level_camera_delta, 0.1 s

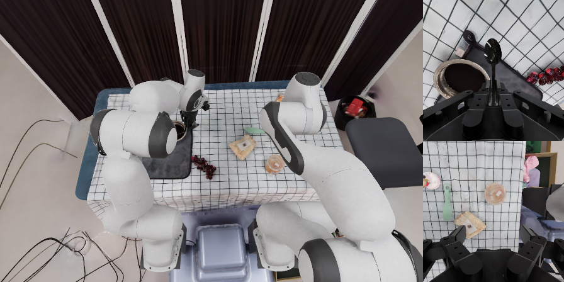R 265 828 471, -1 100 -1, 3 -1 -100, 85. L -133 1015 629, -19 96 -21, 63 -5 -77, 8. Camera 1128, -1 88 48, 100 1 0

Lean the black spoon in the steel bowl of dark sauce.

L456495505500503508492
